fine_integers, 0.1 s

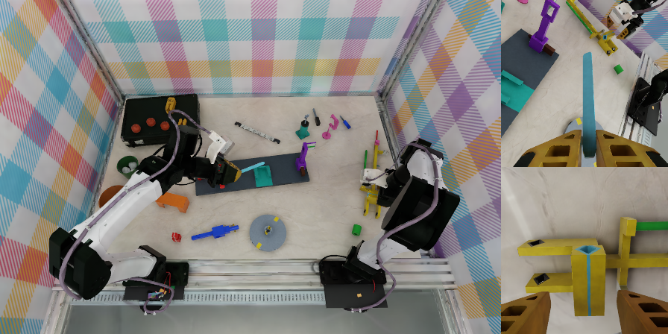R 237 -425 73, 3 12 -99, 96 -27 0, 45. L 234 44 242, 14 -85 -50, -76 -42 50, 8. Camera -163 1 960, 50 1 -87, -1 -100 -1
23659,-42451,7290,-24449,-18460,-1529,4541,23382,4413,24231,20012,-8362,6670,778

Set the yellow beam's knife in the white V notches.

24377,-42665,7516,-24494,-18509,-1672,4616,23385,4413,24245,20007,-8351,6673,0
